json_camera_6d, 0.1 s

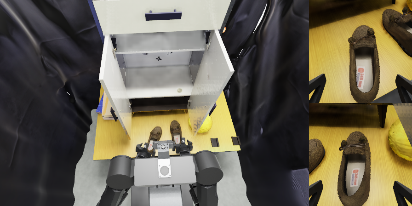R 201 294 1318, -5 -45 89, 100 -9 1, 99. L -48 330 1305, 30 -40 87, 93 31 -18, 99. Camera 1449, -2 -48 -88
{"right": {"position": [0.201, 0.294, 1.318], "rotation": [-0.071, -0.891, -0.448, 0.996, -0.086, 0.014], "gripper": 0.099}, "left": {"position": [-0.048, 0.330, 1.305], "rotation": [0.199, -0.861, -0.468, 0.933, 0.313, -0.178], "gripper": 0.099}}

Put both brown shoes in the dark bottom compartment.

{"right": {"position": [0.195, 0.303, 1.329], "rotation": [-0.055, -0.893, -0.446, 0.997, -0.072, 0.022], "gripper": 0.099}, "left": {"position": [-0.041, 0.341, 1.314], "rotation": [0.189, -0.865, -0.464, 0.937, 0.300, -0.178], "gripper": 0.100}}
